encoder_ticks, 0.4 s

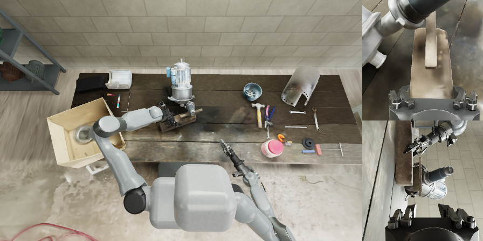R joints 62 -47 -137 110 -65 24 37, 339 -246 119, 82 57 2, -1 -1 100, 46. L joints 136 59 -68 -90 -86 11 16, 520 49 44, 19 -54 -82, -94 -35 1, 76. Camera 66 13 1278, 34 2 -94, 1 -100 -1
2750,1510,492,3295,1309,2316,2465,46,3590,2724,1276,1026,1068,2175,2235,76

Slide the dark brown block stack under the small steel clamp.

2750,1510,492,3295,1309,2316,2465,46,3591,2725,1276,1029,1070,2175,2234,61
